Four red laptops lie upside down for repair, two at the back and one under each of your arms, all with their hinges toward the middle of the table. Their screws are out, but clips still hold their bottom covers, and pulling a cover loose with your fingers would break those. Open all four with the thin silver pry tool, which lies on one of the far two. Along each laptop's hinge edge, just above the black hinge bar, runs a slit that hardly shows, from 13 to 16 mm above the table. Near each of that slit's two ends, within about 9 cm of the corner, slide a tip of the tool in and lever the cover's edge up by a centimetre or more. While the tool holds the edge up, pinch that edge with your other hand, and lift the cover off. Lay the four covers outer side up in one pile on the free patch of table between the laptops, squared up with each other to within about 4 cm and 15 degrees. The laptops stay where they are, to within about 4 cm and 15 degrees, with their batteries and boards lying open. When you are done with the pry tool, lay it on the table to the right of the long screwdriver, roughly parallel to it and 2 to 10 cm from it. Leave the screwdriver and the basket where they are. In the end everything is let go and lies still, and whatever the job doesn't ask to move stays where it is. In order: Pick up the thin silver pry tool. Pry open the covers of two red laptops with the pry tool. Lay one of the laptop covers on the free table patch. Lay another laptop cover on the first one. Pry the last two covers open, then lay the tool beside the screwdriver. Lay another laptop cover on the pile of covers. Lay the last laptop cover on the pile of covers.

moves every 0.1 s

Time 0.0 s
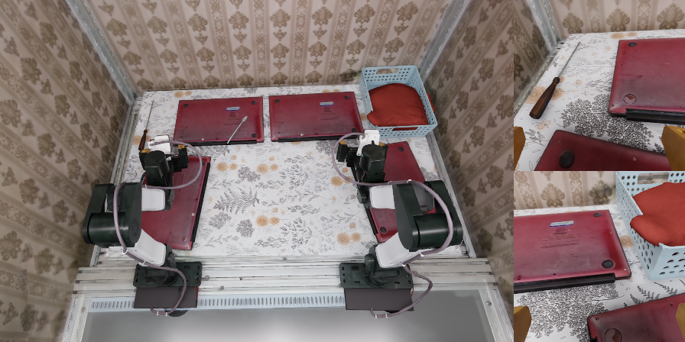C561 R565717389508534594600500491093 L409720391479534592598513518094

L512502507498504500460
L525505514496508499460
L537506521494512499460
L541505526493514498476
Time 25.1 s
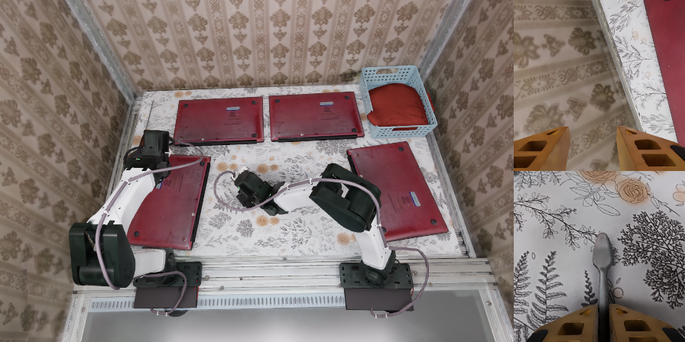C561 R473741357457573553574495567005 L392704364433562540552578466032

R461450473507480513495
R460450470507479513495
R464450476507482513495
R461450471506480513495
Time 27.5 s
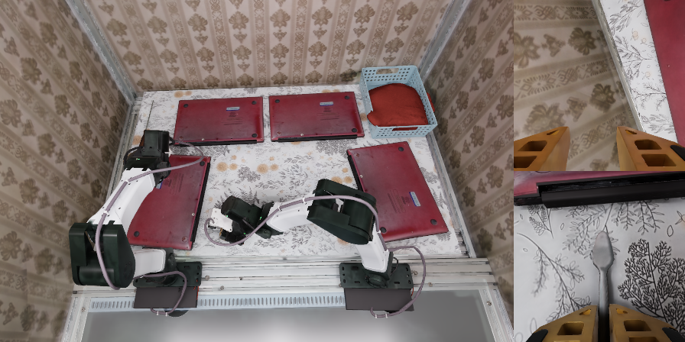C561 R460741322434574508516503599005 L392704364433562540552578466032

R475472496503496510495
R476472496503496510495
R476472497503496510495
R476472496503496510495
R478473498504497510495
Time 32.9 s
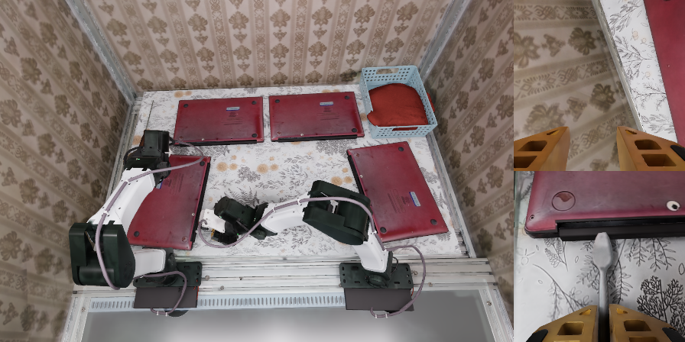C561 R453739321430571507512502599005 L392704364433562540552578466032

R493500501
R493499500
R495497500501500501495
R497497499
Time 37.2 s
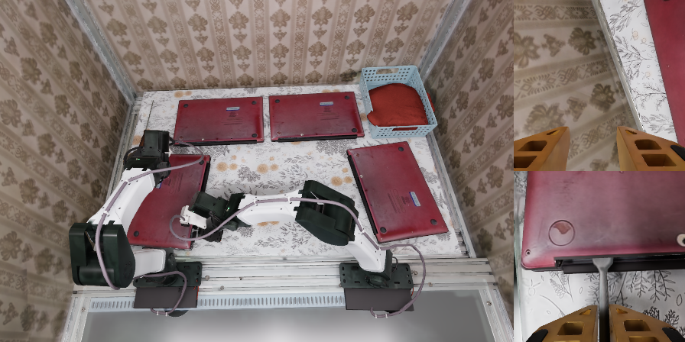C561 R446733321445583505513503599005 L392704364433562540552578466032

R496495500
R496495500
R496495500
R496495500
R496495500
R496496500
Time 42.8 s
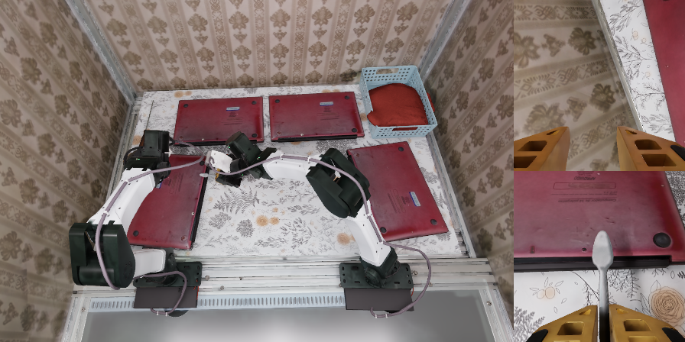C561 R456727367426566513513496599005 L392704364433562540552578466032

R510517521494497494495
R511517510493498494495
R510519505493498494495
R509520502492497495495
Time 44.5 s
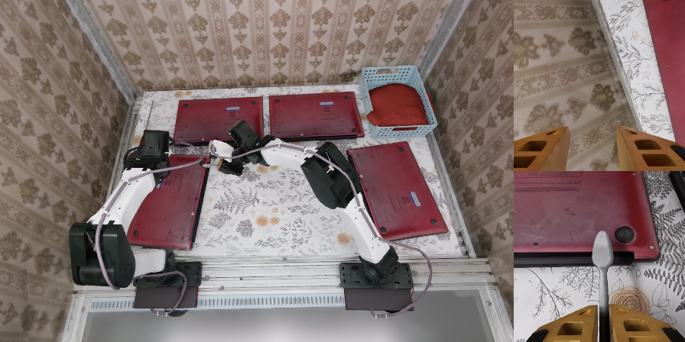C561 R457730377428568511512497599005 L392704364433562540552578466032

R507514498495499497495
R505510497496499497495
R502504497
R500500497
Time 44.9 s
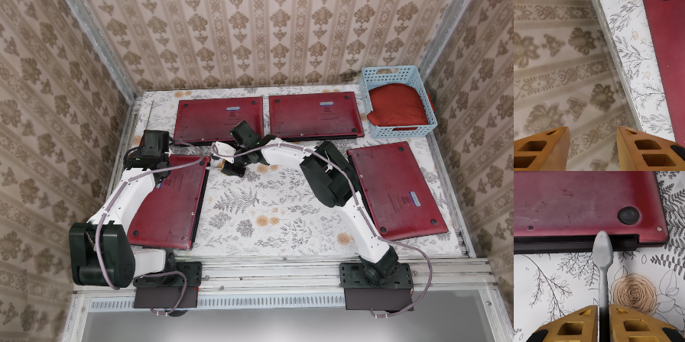C561 R459734377430571508512501599005 L392704364433562540552578466032

R499498499
hold
hold
hold
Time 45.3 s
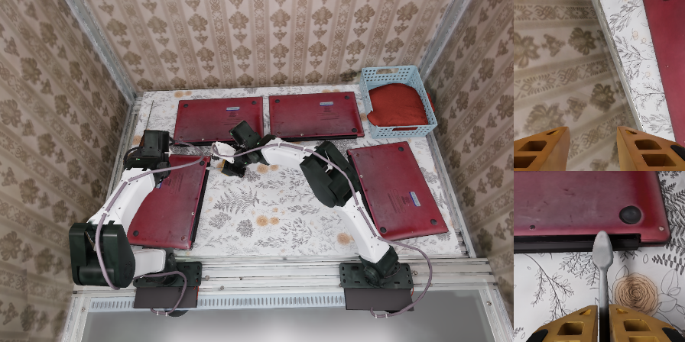C561 R459734376430571507511501599005 L392704364433562540552578466032

hold
R499502499
R500506499500500500495
R500508499499500499495
R500509499
R500511498
R501512498499500499495
R501511498
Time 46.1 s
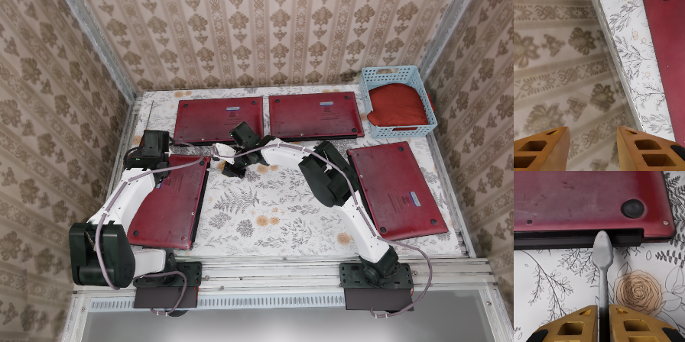C561 R459735376430572506511502599005 L392704364433562540552578466032

R500510498
R500509499
R500508499
R500507499
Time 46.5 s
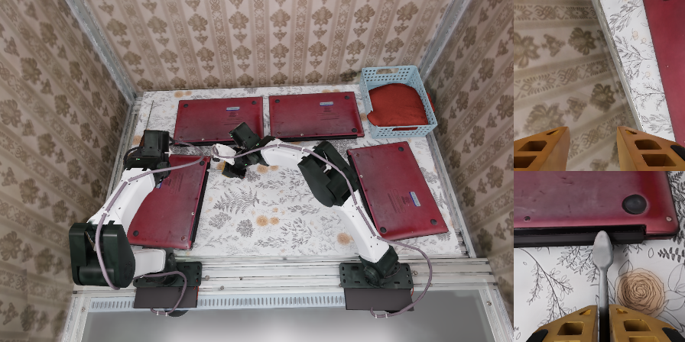C561 R459736376431572506511503599005 L392704364433562540552578466032

R500506499
R500506499
R500506499
R500505499
R500504499
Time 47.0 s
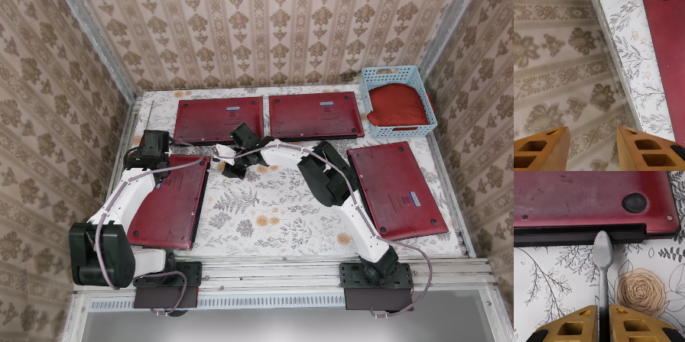C561 R459737376431572506511502599005 L392704364433562540552578466032

R501503498
R500502498
R500501499
hold
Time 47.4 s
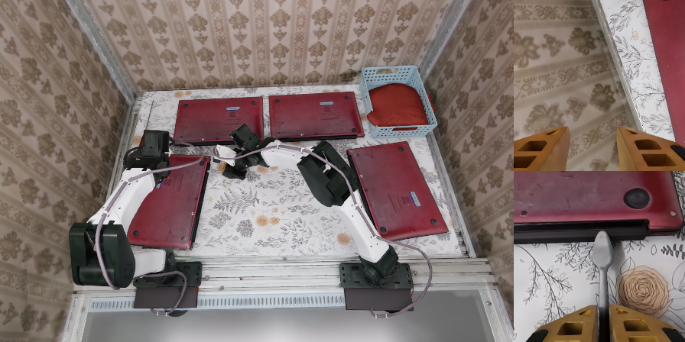C561 R459738376431572506511503599005 L392704364433562540552578466032

hold
R501502500499500499495
R501504500
R499504500
R496503500
R495501501
R494500502
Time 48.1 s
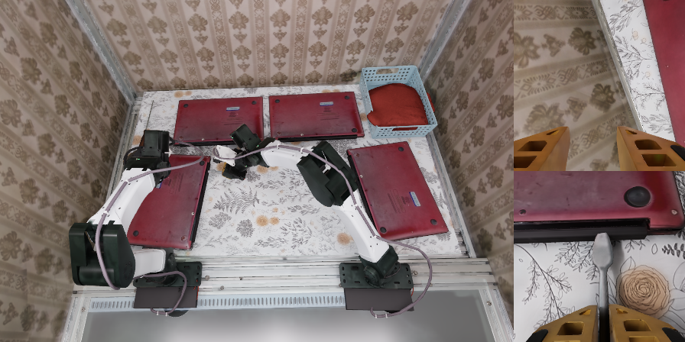C561 R459738376431572506511503599005 L392704364433562540552578466032

R495499503
R495498502500501500495
R497498501
R497498501
R497497501
R497497501
R497498501
R497498501
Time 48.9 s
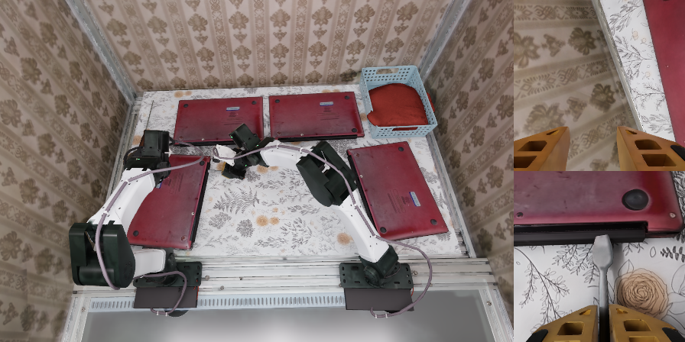C561 R459738376430572506511503599005 L392704364433562540552578466032

R497497501
R497497501
R499498501
hold
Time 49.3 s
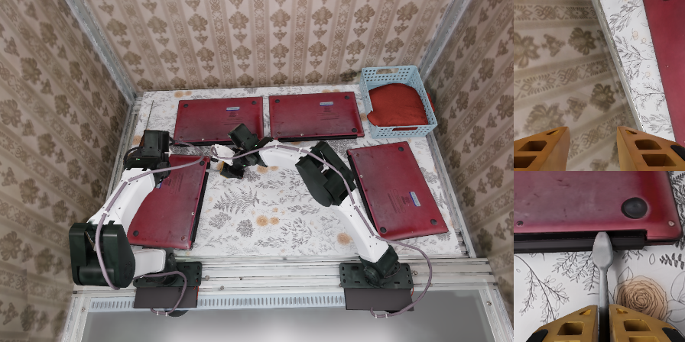C561 R457738377430571506512503599005 L392704364433562540552578466032

hold
R502500500
hold
hold
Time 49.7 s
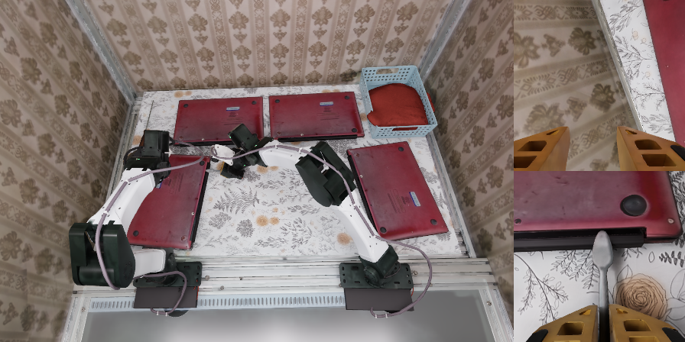C561 R458738377430572507512503599005 L392704364433562540552578466032

hold
hold
hold
hold
R498498501 L512502493501500500510
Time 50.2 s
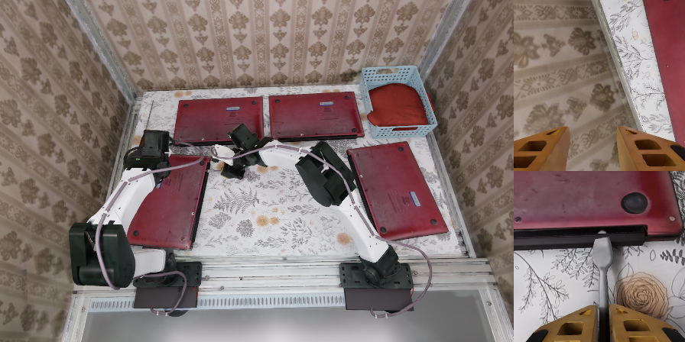C561 R458738377431572506512503599005 L392704364433562540552578466034

R497497501 L524504485502500501510
R494498501 L533506477503500502505
R493500500 L533508470503497503500
R492503499 L525507469503495503500
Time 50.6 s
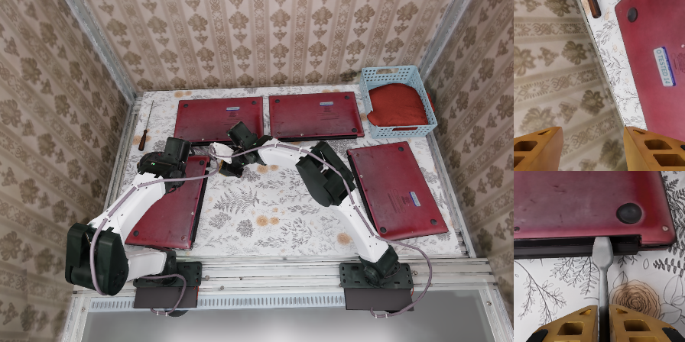C561 R456737378431572507512502599005 L404705360436561547551579466041

R490505499 L523506468503493504500
R488504499 L523507466503493504500
R490504499 L516506471502493505500
R492504498 L515506471502493506500
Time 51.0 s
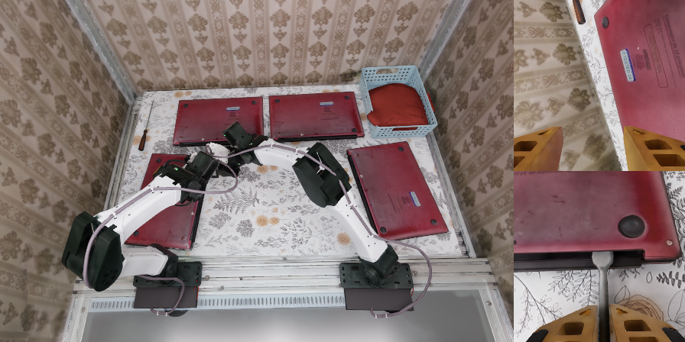C561 R453737378431572507512502599005 L415708353436559549551580470041

R492505498 L517503472504493506500
R494504499 L513499478503494506500
R495504499 L515496479505494505500
R497504499 L517494477506494505500
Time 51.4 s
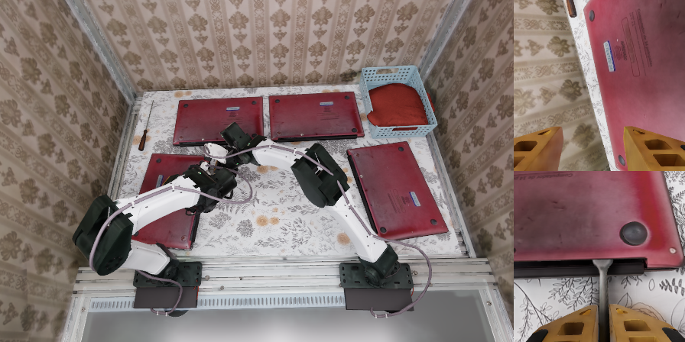C561 R452737378431572507512502599005 L422711347434558548551582473041

R498504499 L517495479504496506500
R498504499 L518498477505496507500
R498503498 L518500475505494506500
R498503499 L517501476504495507500
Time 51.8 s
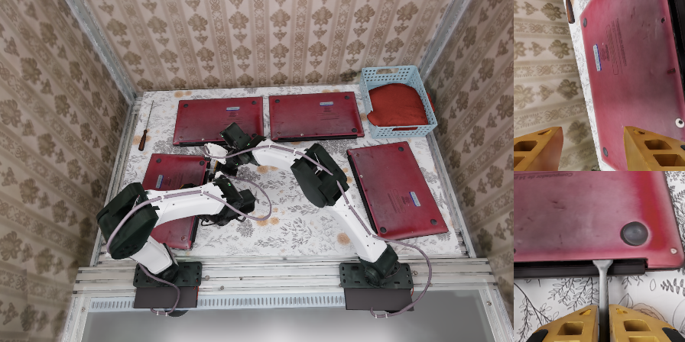C561 R452738378431572507512503599005 L434713341434552554549584478041

R498501499 L512510479507495508500
R499498500 L506518482511494510500
R499495500 L500524487513495511500
R499492501 L494524491513496511500
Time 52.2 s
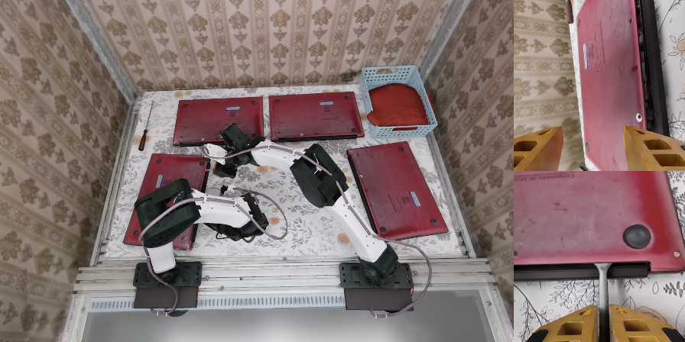C561 R451737377431572507512503599005 L439722337430543556544589487041

R500493500 L490514495510497508500
R500492500 L491504498507499506500
R500491500 L494497500504501505500
R499487500 L494494500502501507500
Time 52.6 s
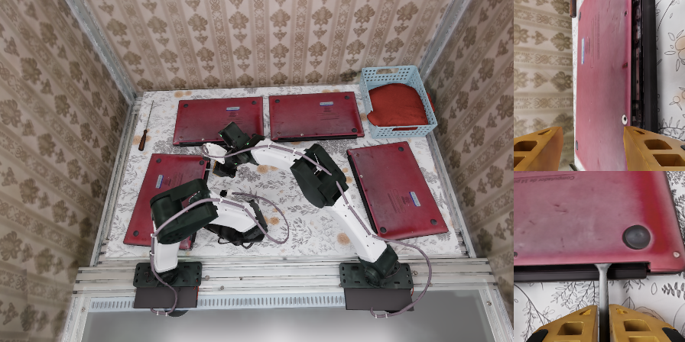C561 R451737377431572506512503599005 L438726336428540557545589495041

R499484500 L493494499501501508500
R498481501 L493494499500502509500
R497478501501499502495 L493494499499502509500
R497480501 L493494498499502509500
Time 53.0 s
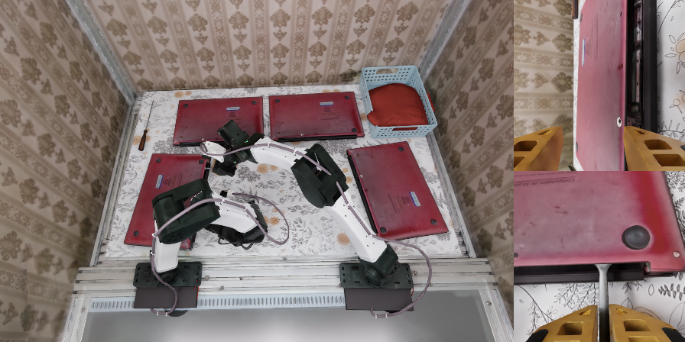C561 R451735378432573506512504599005 L438726337428538558544590497041

R497480501 L493493498498501507500
R497480500 L494493498498501506500
R496477500501499503495 L496495499499500504500
R496479500501499503495 L498497499
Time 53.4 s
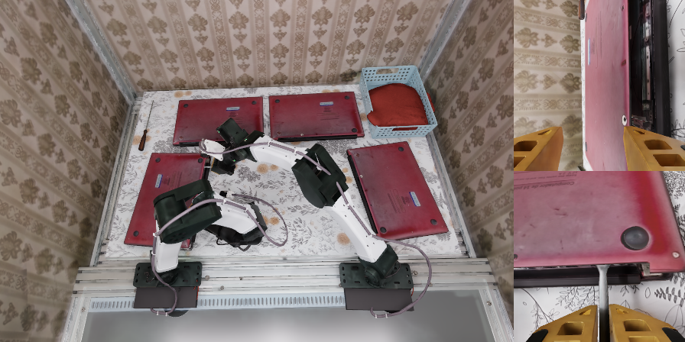C561 R451733378432573506512503599005 L437725336426534558540592496041

R496479500501499503495
R497479499501499503495
R497481499501499503495
R498482499501499503495
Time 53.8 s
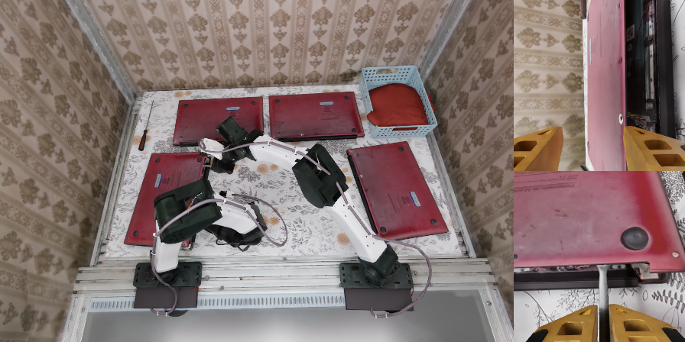C561 R450731378432573506512503599005 L436724336426534558539592495041

R497482499501499503495
R497482499501499503495
R497482499501499503495
R497483499501499503495
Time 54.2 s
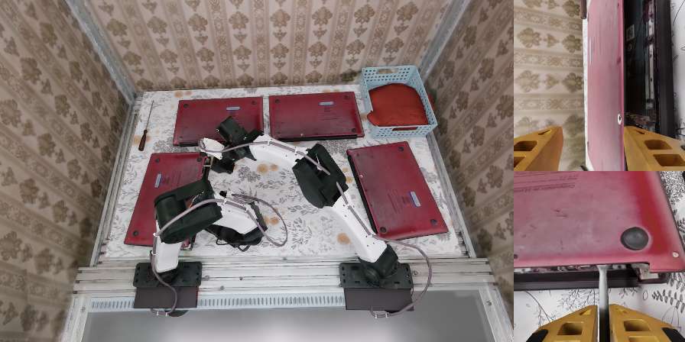C561 R450731378432573506512504599005 L436724336426534558539592495041

R498484499501499503495
R498484499501499503495
R498485499501499503495
R498485499501499503495
R498486499501499503495
R498489500
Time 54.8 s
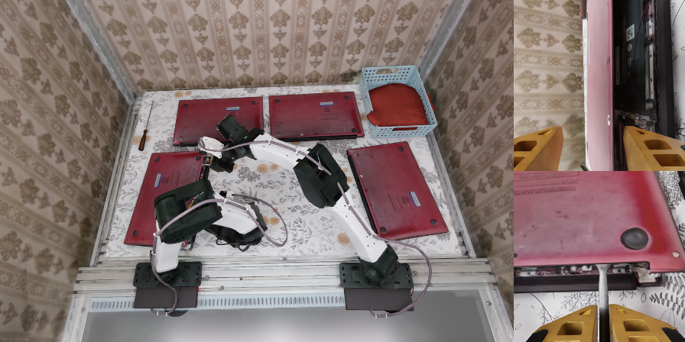C561 R450729378431572506512503599005 L436724336426534558538592495041

R499494500
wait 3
L498502502499500500500
L497503504499500501500
L494505506499499502500
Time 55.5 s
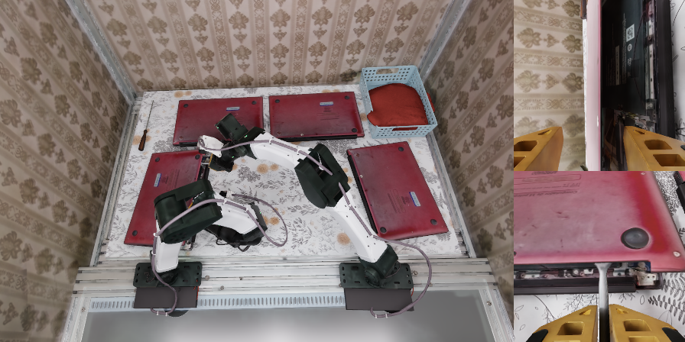C561 R450727378430571506511503599005 L436724336426534558538592495041

L492506508
L489507511
L488506512
L488506512
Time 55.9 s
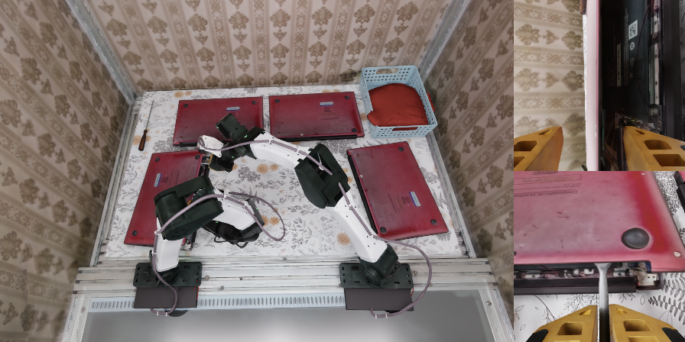C561 R450727378430571506511503599005 L434726338424533556537593496041

L489506512
L490506513
L490505513501503500500
L490504513502503499500
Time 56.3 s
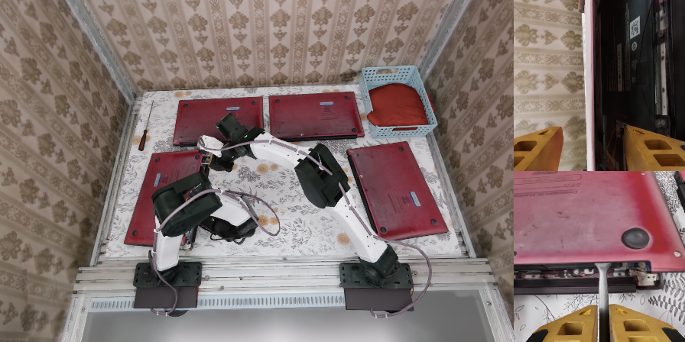C561 R450727378430571506511503599005 L430728340423532555535593494041

L490503513502503499500
L492502513502503498500
L494501513502503497500
L498499510503503497500
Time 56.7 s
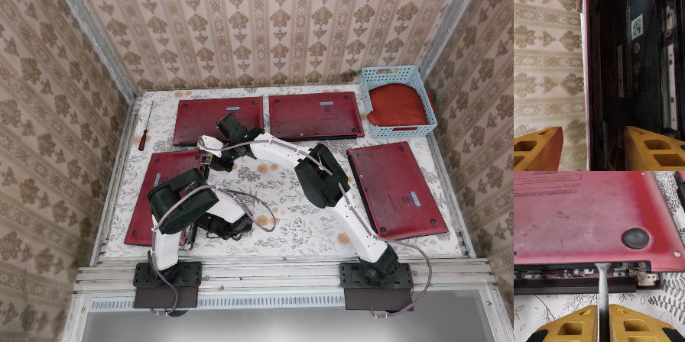C561 R450727378430571506511503599005 L427729342423532555534594493041

L499498508503502497500
L500498506503502498500
L500497506503502498500
L499497505503502498460
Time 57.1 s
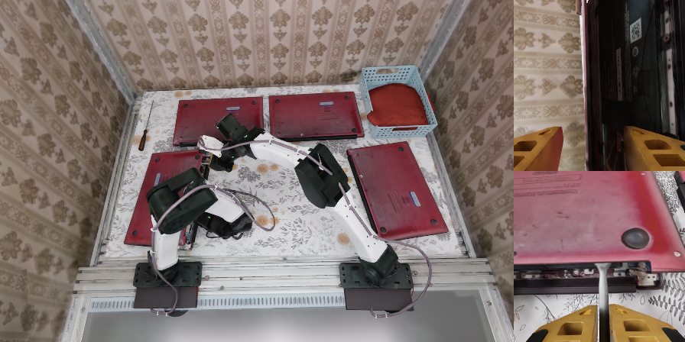C561 R450727378430571506511503599005 L427730343424532556535594493030

L499497505503501498460
L499497504503501498483
L502503503503499495500
R500501501 L502505503503499495500
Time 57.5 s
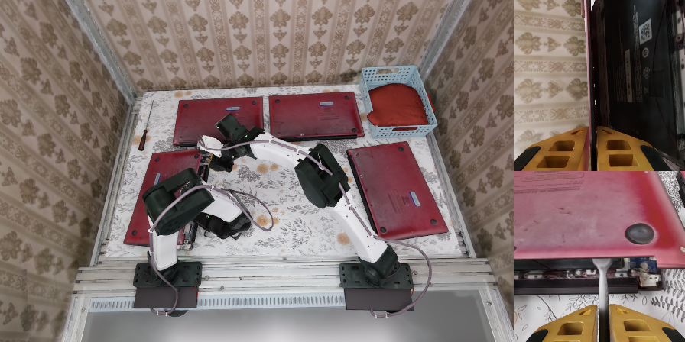C561 R449727377429571505511504599005 L426728343424531558532594492004

R500501502 L502505503503499495500
R501501502 L502502503503499496497
R501502502 L503498503503499496497
R500501501 L503492503504499499497
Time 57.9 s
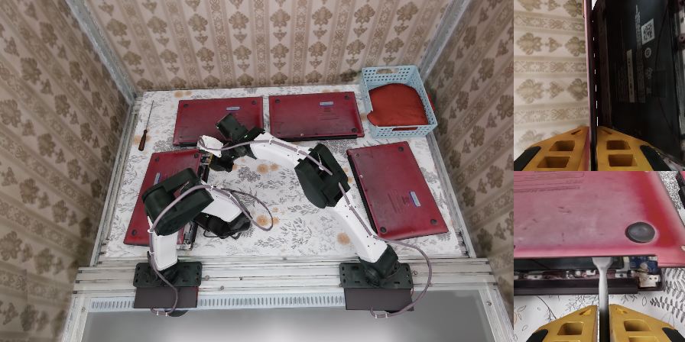C561 R449727377429570505511504599005 L426727343424530558531595492004

R501502501 L503486503504499502497
R501502501 L504482503504499505498
R501502501 L504477502504499509498
R501502501 L503476501503500512498
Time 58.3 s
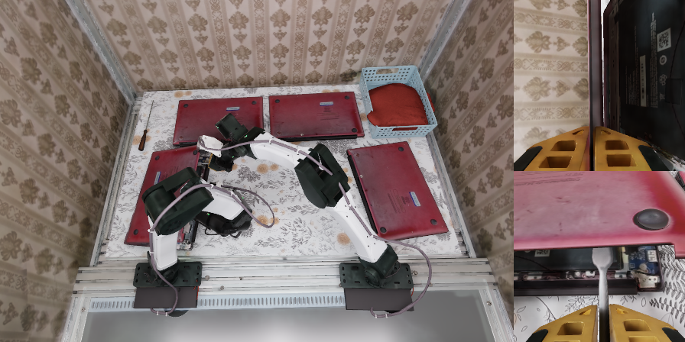C561 R449727378429570505511503599005 L426724344423528558531595496003

R501502501 L500475500501501515499
R501502501 L499478500500502514499
R501502501 L501482501499502511499
R501502501 L502487501498503509499
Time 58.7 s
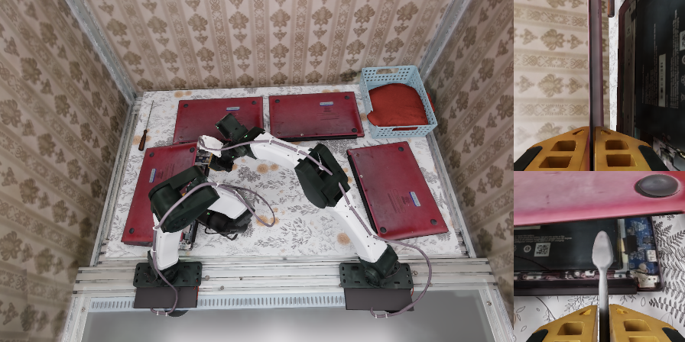C561 R449727378429570505511503599005 L425720344420521557525597500003

R501502500 L503489501497503508499
L503490501497503508499
L503491500497503508499
L502492500497502508499
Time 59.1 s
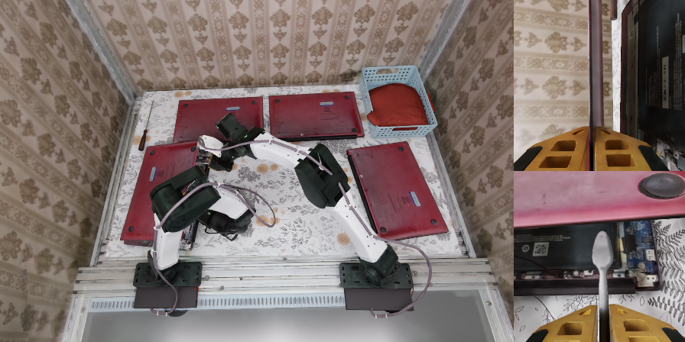C561 R449727378429570506511503599005 L426719344421519558523597499003

L501493500497501506499
L499495500498500504499
L499496499
L499499499
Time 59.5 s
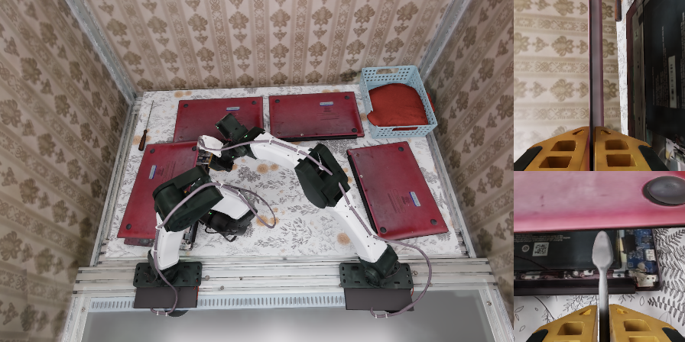C561 R449727378429571506511503599005 L426718345420516558518598497003

hold
hold
hold
hold
R513501501 L500500499
